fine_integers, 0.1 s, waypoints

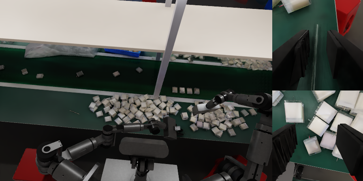R 462 -386 134, 19 4 -98, 25 -97 1, 51. L 352 -283 21, 6 -77 -64, -100 -4 -5, 22. Camera -88 20 1179, 55 3 -83, 9 -100 2
46211,-38628,13396,-30850,-3886,-3104,5112,35193,-28302,2097,17301,-17045,8623,2203

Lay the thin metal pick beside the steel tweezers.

46173,-38591,13367,-30858,-3809,-3076,5099,35424,-28126,1893,17498,-16912,8607,2202
